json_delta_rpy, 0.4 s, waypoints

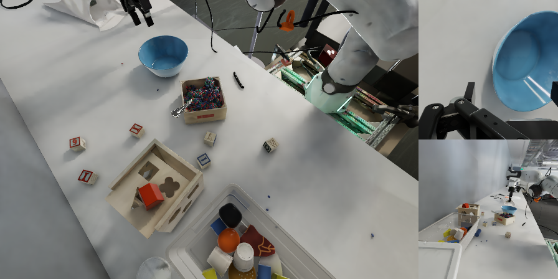R 561 418 119, -38 -1 -92, -92 -9 38, 88. Camera -69 680 542, 33 -30 -89, -66 -75 1

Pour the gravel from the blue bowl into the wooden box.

{"arm": {"position": {"x": 1.1, "y": 3.6, "z": -7.9}, "rotation": {"roll": -0.9, "pitch": -1.1, "yaw": 0.6}}}
